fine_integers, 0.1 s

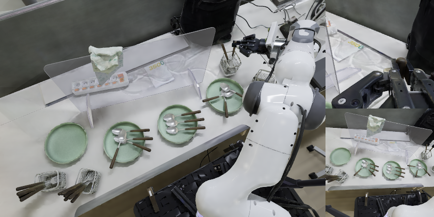R 598 -469 201, 73 62 -29, 64 -76 0, 15. Camera 138 173 1039, 34 -17 -92, -45 -89 0
59751,-46878,20110,-21039,-7676,-15593,1516

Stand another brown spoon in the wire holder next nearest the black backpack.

59723,-46878,20073,-21042,-7663,-15589,299
